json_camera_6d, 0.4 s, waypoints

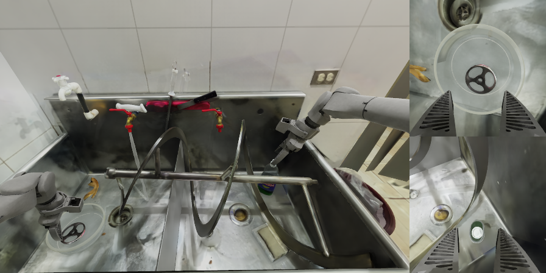R 353 101 820, -25 64 73, 49 -57 66, 83. L -617 387 730, -27 72 64, 18 69 -70, 110. Base. Camera 838, -1 -81 -58
{"right": {"position": [0.353, 0.101, 0.820], "rotation": [-0.836, -0.524, 0.166, 0.488, -0.568, 0.663], "gripper": 0.083}, "left": {"position": [-0.617, 0.387, 0.730], "rotation": [0.946, 0.070, 0.315, 0.184, 0.686, -0.704], "gripper": 0.110}, "base": [0.000, 0.000, 0.000]}

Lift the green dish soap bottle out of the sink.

{"right": {"position": [0.355, 0.173, 0.872], "rotation": [-0.805, -0.560, 0.194, 0.529, -0.533, 0.660], "gripper": 0.084}, "left": {"position": [-0.617, 0.387, 0.730], "rotation": [0.947, 0.071, 0.313, 0.182, 0.685, -0.705], "gripper": 0.111}, "base": [0.000, 0.000, 0.000]}
